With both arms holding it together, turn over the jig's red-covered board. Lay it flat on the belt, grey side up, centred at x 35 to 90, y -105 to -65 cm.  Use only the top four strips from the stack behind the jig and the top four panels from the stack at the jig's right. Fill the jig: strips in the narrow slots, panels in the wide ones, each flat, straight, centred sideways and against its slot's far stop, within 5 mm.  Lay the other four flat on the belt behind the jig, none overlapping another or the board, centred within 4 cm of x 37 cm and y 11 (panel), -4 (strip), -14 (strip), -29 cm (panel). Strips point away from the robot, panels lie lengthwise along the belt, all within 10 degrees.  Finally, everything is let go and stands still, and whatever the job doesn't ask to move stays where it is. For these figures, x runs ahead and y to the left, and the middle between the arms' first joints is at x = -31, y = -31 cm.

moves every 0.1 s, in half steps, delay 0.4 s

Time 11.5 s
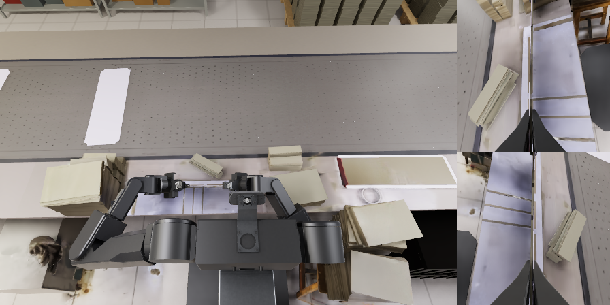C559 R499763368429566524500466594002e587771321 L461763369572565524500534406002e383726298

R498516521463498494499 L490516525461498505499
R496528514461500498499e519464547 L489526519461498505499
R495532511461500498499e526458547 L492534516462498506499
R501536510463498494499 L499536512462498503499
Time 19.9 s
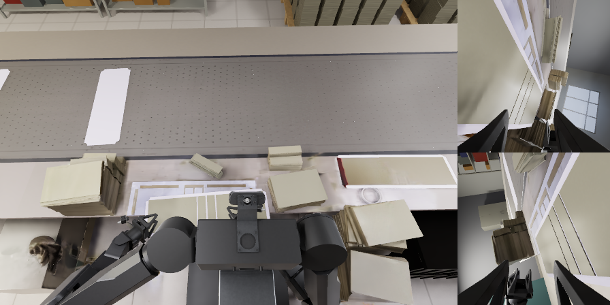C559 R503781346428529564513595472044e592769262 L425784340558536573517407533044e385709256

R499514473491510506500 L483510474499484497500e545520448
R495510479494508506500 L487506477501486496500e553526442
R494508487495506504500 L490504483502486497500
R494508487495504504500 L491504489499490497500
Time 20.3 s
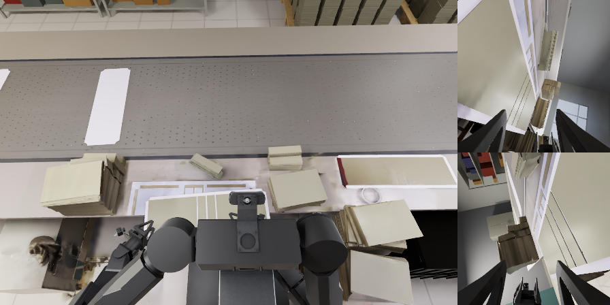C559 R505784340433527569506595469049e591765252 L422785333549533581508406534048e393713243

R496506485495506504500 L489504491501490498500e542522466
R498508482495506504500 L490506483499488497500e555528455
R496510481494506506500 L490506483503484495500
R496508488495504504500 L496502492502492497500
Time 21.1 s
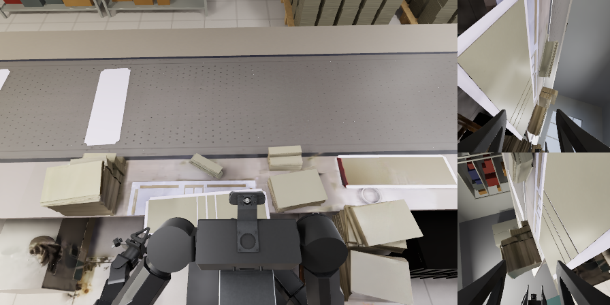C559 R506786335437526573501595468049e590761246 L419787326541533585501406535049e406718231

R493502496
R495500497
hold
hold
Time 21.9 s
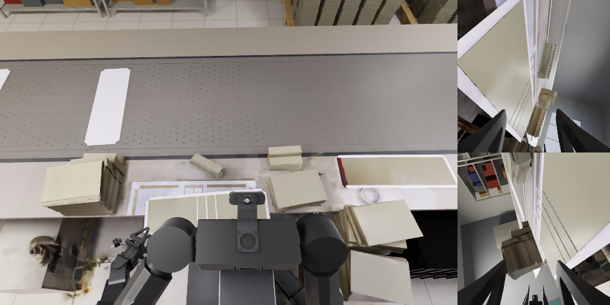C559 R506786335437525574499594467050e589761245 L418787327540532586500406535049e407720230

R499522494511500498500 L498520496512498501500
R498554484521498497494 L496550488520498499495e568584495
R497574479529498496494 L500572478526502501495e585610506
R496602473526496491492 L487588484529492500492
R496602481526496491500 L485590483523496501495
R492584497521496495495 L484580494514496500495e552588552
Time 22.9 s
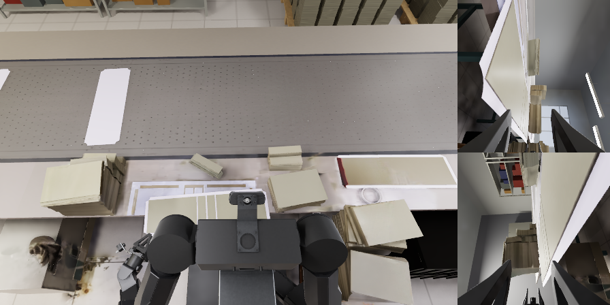C559 R507801331440503580498600494039e588764250 L418799325543504590501400503038e425745235

R493492550506498502500e484514528 L489500541e519526525
R493494536e486510517 L488492535
R499498526 L503500517
R500498514503500499476 L503502499497502501475
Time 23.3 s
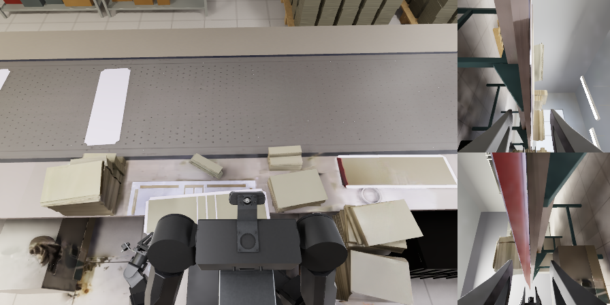C559 R506808336439502580500600498037e585769257 L419808330540500592499400501037e432756243

R501496513503500499476 L504502498497504501476e510504499
R499494512503500499488 L504502498499504502487e510504499
R499494512 L500498500
R499494512
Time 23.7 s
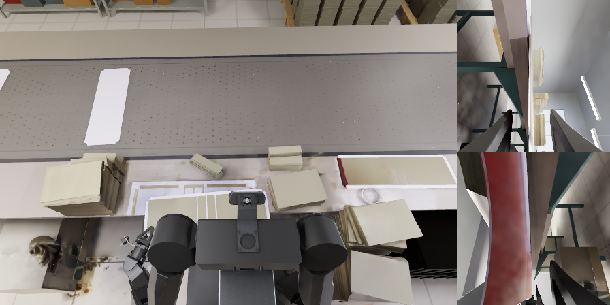C559 R504808340439501579499600499037e583770259 L417807336539499592500400499037e434759246

R499494512
R501494510
R499496504
R499498502501498498488 L501500498499500502489
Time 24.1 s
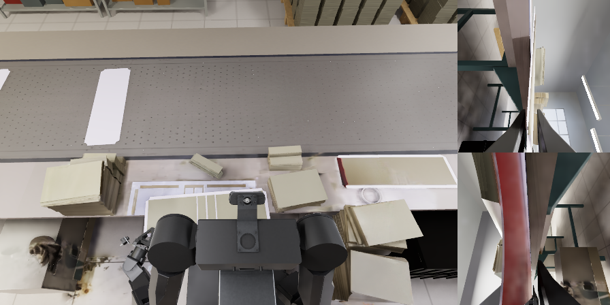C559 R504808340439501579499600499012e583770260 L417807335540500592499400500011e435760246

R499498502500498500488 L501500498499500502489
hold
hold
hold
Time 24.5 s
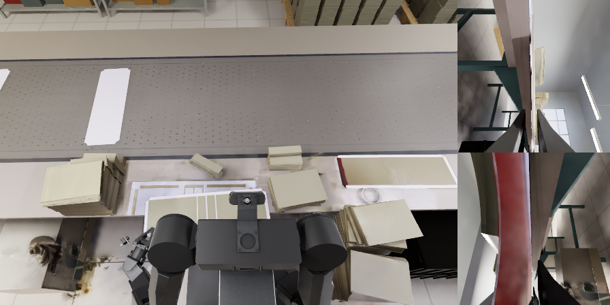C559 R504808341439500579499600500008e583770260 L417807335540500592500400500007e435760246

hold
hold
hold
R501498498 L500498500
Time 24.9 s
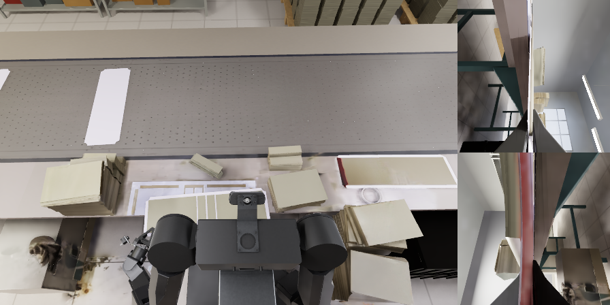C559 R504807342439499579499600500002e583770260 L417807336540500592500400500002e435760246

R498492499 L498492499
R494474501 L493474503
R489456502 L489458505e509494482
R486442503 L487448506e512492482
R487432501507502504499 L484442509
R492444502507502504499 L488458507
R494458498504502505499 L491474503
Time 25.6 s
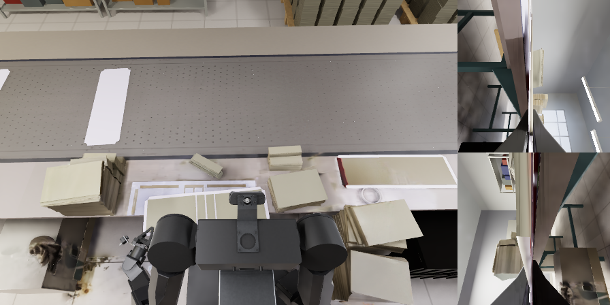C559 R503806343438502579501600498002e583770260 L416805336540501592499400501002e436759245

R495472497 L491488503e511506502
R496476495504500505499 L492492502e511508505
R496480495 L491492503
R498482496 L494494508
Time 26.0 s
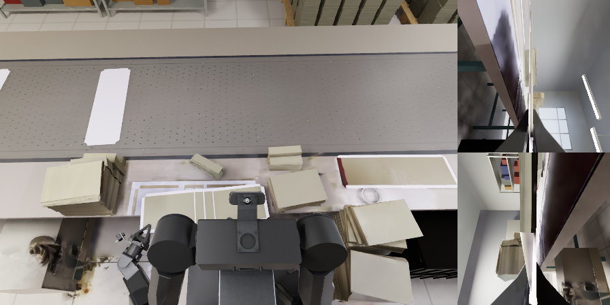C559 R502800344438502579501600498002e583770258 L415798336541501591500400501002e437757242

R499482497 L496494509
R499482497 L496494509
R498486496 L496496507
R498492496 L496498502
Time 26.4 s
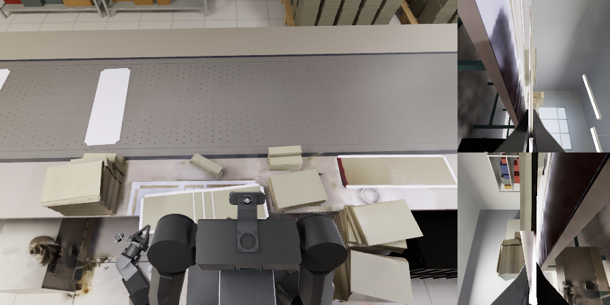C559 R502799344438503578501600498002e583769258 L415797335541502591500400502002e438757241

R499498497
hold
hold
hold
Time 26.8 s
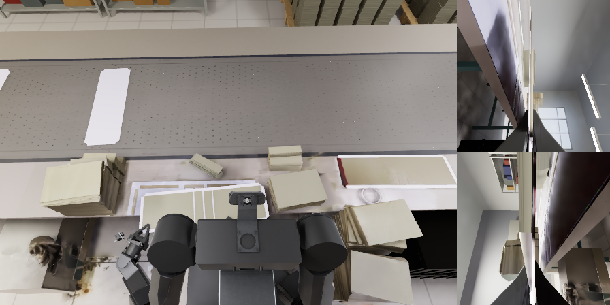C559 R502797344439501579500600499002e583769257 L415796337541501591500400501002e438758242

R498486503500502500499 L498486511498502499499
R497472508498504499499 L495474521498504499499
R498438521497508501499 L500442543499510502499
R502416530496512502499 L502420562497516505499e472496510
R523406552499512504499 L524410576497516508499e479502517
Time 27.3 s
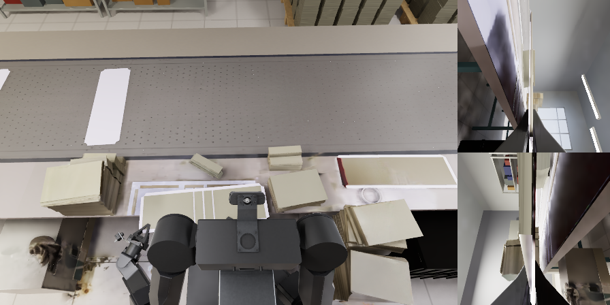C559 R502797344439501579500600499002e583769257 L414796337541501591500400501002e438758242

R544412568501510503499 L542414584500512507499
R553430572502506501499 L555430576501512506499
R552444569503506499499 L555444566501512506499
R552454566501506498499e503512528 L553454557499510504499e496518531
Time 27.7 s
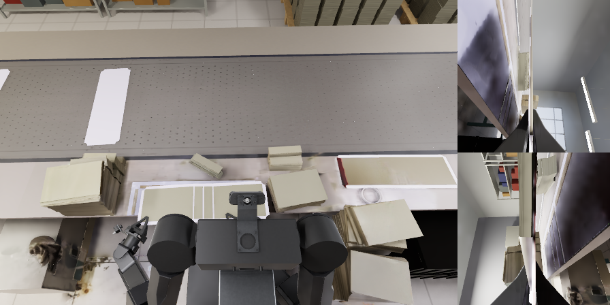C559 R501788347443506582501600493002e581768254 L414788345543504590497400506002e435758243

R538468545e502508518 L540470534499510504499e504514522
R543466548503506499499 L541468535502508501499
R548470554500506500499 L548476540496504499499
R560460569501508498499 L560468550497506501499
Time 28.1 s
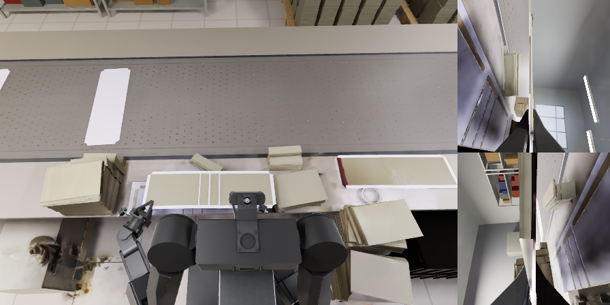C559 R509777358446508584500599490002e580769255 L421778358546507589498400509002e434760247

R544468549504506498499 L547472534502508501499
R546472546504508498499 L550480529502508501499
R557484548498508496499 L559488535494506501499
R572476561501510496499 L575480546496508499499
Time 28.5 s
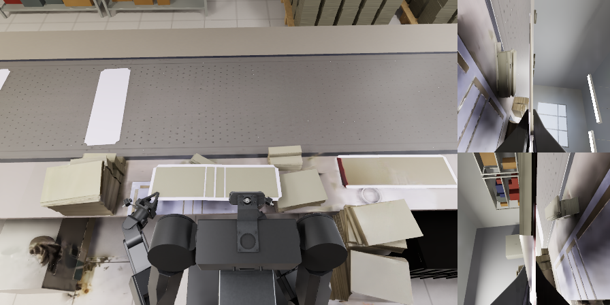C559 R514774364447511584499599487002e581770258 L426774365547510588499401512002e434762251

R554472546505508496499e508508527 L555474532502508501499
R555478544502510494499e504508527 L557482526500508500499
R560486547495510497499 L562492530494506501499
R575474565499514497499 L576480544498508499499
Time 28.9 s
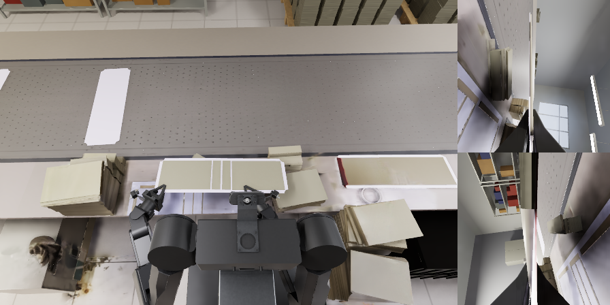C559 R522770372450513586498599484002e581772263 L435770374548513587499401515002e434765257

R554472548505510496499 L556476531503508499499
R552476545503510495499 L554482527500508500499
R561486546496510495499 L562492530493506500499
R575474560499512494499 L579482544496508499499
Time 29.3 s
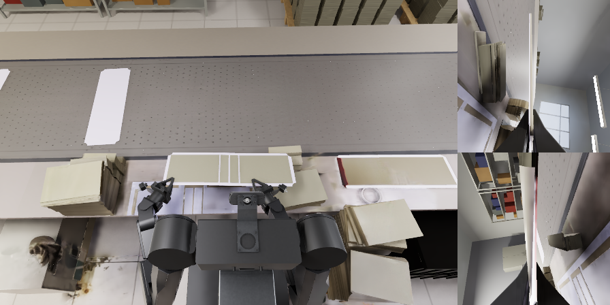C559 R531768379454517587499598481002e582773268 L444767381549515586499402518002e434768264

R556472545503510495499 L560476528503508499499
R555476544502510497499 L558482525500508500499
R561484546498510496499 L563492528493506500499
R577476561499512494499 L579480544497508498499
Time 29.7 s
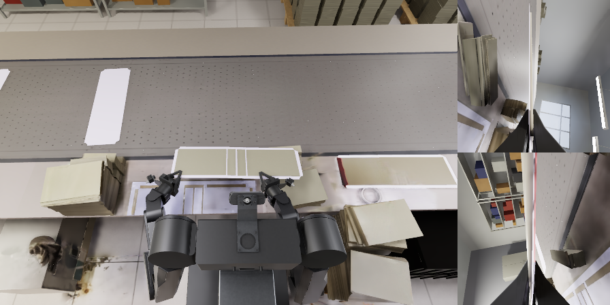C559 R540766387459520589499597478002e583774274 L452765389550518585499402521002e435770272

R555480547501508496499e510502546 L559476527501508498499
R555490544499508494499e508502542 L558490525498508499499
R561502548493510496499 L565500529494508501499e530510549
R575494565494514494499 L579494544496510499499e539510567
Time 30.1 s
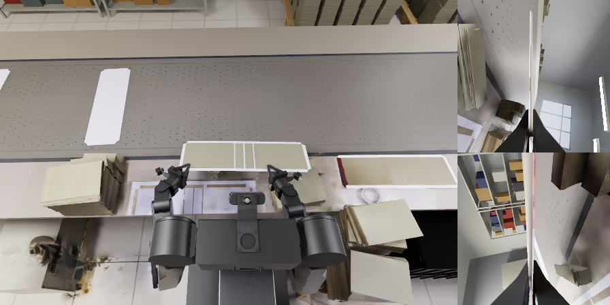C559 R549762394465521591498597476002e585775280 L461762396551520584499403524002e437773282

R556492550499510494499 L560494528498508496499
R556504545496508495499 L558506525497508498499
R563516550491508496499 L566516530491508499499
R579510562492512494499 L582512543492510497499
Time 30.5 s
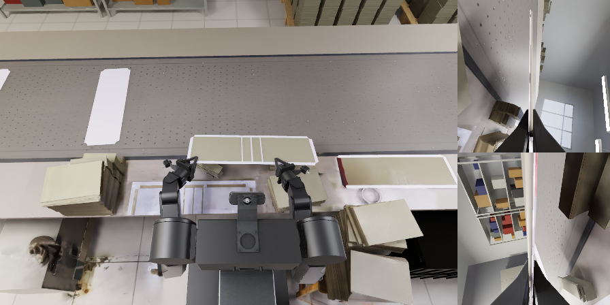C559 R556760399467524592498597475002e586776287 L468760402552522583501403525002e440775291

R560500550498510496499 L564500531497508498499
R556508545495508497499 L561508524494508498499
R563516550491508496499 L568514531493508500499
R579508562492510494499 L584510544492510497499
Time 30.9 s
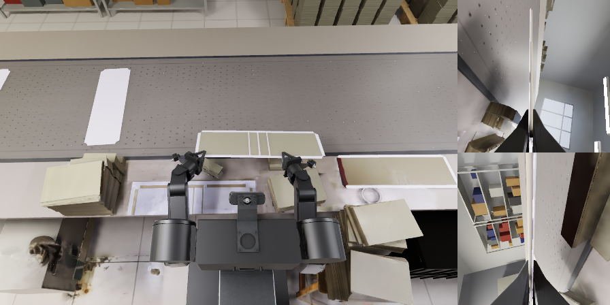C559 R566759408473527593499596472002e589775295 L478759411553523581499404528002e446775301

R563500547495508497499 L566504527495510497499
R559506545494508498499e515488539 L563508525496510499499
R563510550492510497499e514486543 L566516530493508500499
R577506561493512496499 L582514543491508499499
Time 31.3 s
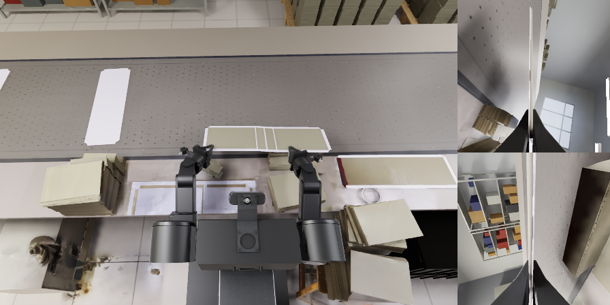C559 R574760415477530593500595469002e592774302 L485760417554525580499405530002e450775310

R559500545496508495499 L566506527496508499499
R561506541493508496499 L568508524494510501499
R567510547492510497499 L572514529493510500499e516484544
R581506559492512494499 L586510541491510499499e523476559
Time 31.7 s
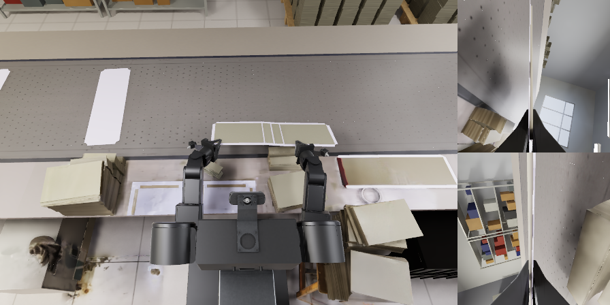C559 R584760424482533593499594466002e595771310 L496760426556527578498406534002e456773319

R565498543496510495499 L568506524494510498499
R559512542493510496499 L565520522494510498499
R563526547491510496499 L569536527491510499499
R569530551491510496499 L575538531489510498499
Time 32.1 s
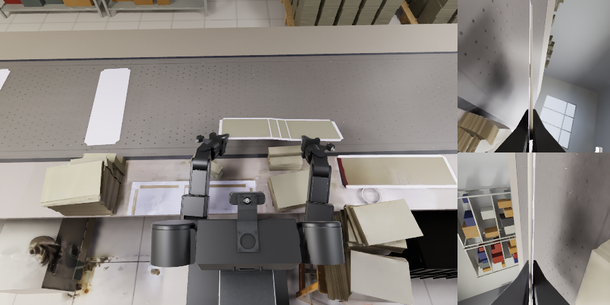C559 R591762430486536592499593464002e598769316 L503760432557529577499407536002e460771327

R560540543492510494499 L565548525491508499499e508480534
R546562536489508495499 L549570516490506501499e496486524
R534582532487506498499 L537590513489508505499
R525582531487504498499e490490529 L528596512488508504499
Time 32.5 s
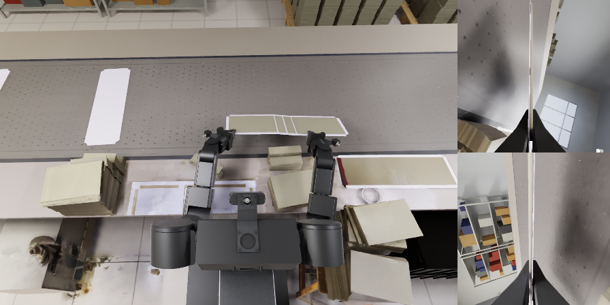C559 R601764439491539592499592461002e601765323 L513763441558532575499408540002e464767336

R525576531489506498499e488490533 L528594512489506502499
R520568528492508502499 L524578511491504503499
R518564519492506502499 L524570504492504502499
R515554517494504501499 L521564502494504501499e493484522
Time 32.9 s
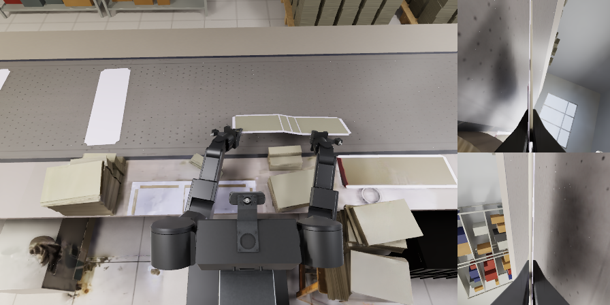C559 R608774446496543590500590457002e603762328 L520772447560533573498409542002e466764341

R509544516 L514554500494504501499e488486521
R504536512 L507544497496508507499
R499516512 L502530494497506505514
R498506511 L500520493499504504509
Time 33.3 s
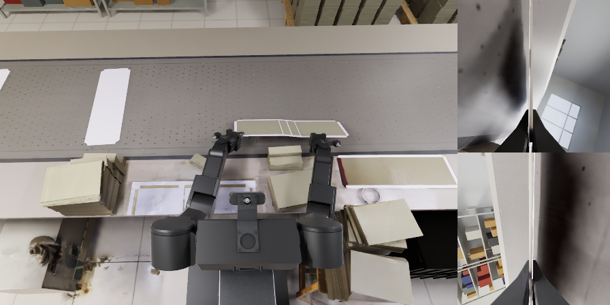C559 R611785450498545589500589455002e601761331 L523784451560535572497411545002e467761345

R497504508 L491512482499502504512
R496504507 L485508473498502503505
R496504507 L466492458e452524463
R496504507 L449484447e437530453
